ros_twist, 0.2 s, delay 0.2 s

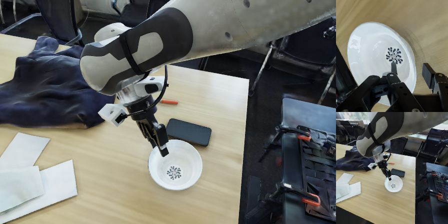R 560 101 55, -47 33 -82, 67 -47 -57, 44. Camera 444 392 578, 20 -63 -75, -95 -30 0

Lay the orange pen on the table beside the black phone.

twist: {linear: {x: 0.025, y: -0.028, z: 0.087}, angular: {x: -0.04, y: 0.02, z: -0.02}}
gripper: {position: 0.045}
